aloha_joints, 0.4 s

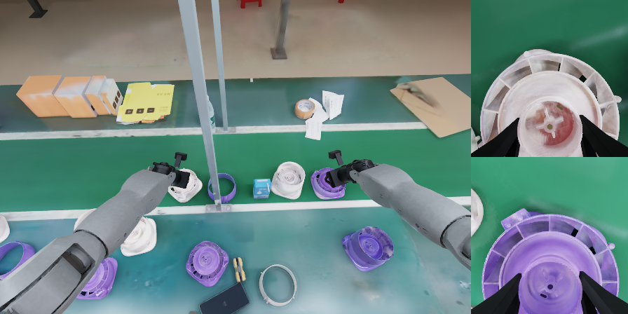R joints -37 -39 64 52 -53 -32 9, 668 -349 63, 40 15 -91, 35 -94 0, 50. L joints 29 34 -50 -58 50 39 -1, 658 297 59, 40 -10 -91, -26 -97 0, 50. Torso joints -87. Base. Head 0 55. Camera 162 61 937, 58 1 -82, 0 -100 0
[0.504, 0.591, -0.876, -1.008, 0.872, 0.680, -0.014, 0.55, -0.646, -0.679, 1.114, 0.909, -0.927, -0.567, 0.165, 0.55, -0.087, 0.000, 0.000, 0.000, 0.000, 0.962]

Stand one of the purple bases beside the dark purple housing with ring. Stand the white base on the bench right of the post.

[0.489, 0.650, -0.825, -1.170, 0.914, 0.773, -0.075, 0.45, -0.644, -0.768, 1.071, 1.078, -0.968, -0.654, 0.118, 0.45, -0.087, 0.000, 0.000, 0.000, 0.000, 0.962]
